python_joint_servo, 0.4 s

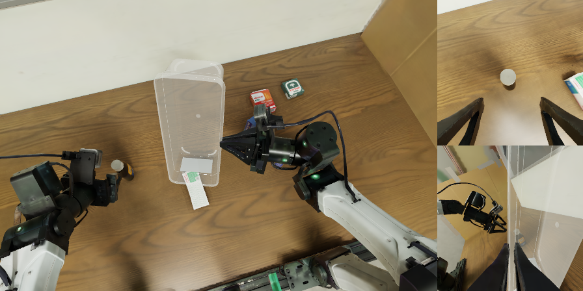R joints 6 80 36 44 -60 24, 337 -68 281, 42 91 -1, 82 -38 -42, 7. L joints 6 83 57 -28 18 21, 376 241 163, 59 -24 -77, -35 -94 3, 65. Camera 153 1 766, 35 -10 -93, -27 -96 0
right.servo_j([0.104, 1.389, 0.631, 0.766, -1.045, 0.414])
right.gripper.move(0.007)
left.servo_j([0.101, 1.446, 0.999, -0.487, 0.320, 0.364])
left.gripper.move(0.065)

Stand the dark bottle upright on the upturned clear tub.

right.gripper.move(0.000)
left.servo_j([0.107, 1.452, 1.008, -0.495, 0.305, 0.371])
left.gripper.move(0.066)
